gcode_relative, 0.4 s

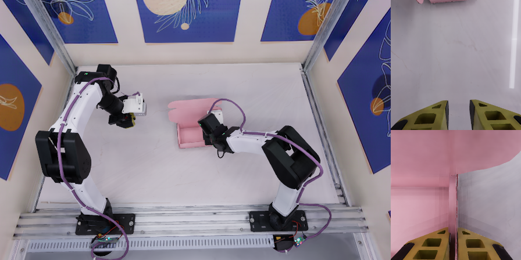R 351 -94 34, 63 3 -78, 8 -100 2, 6. L 335 216 161, 4 -37 -93, -100 -3 -3, 21. Camera -179 -11 955, 51 -1 -86, -2 -100 0

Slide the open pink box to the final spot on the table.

T1 G91 G1 X2.0 Y-49.7 Z0.6 A0.2 B-0.1 C-1.4 S1.1
T2 G91 G1 X-15.1 Y19.7 Z3.1 A0.0 B-2.6 C-0.2 S21.6
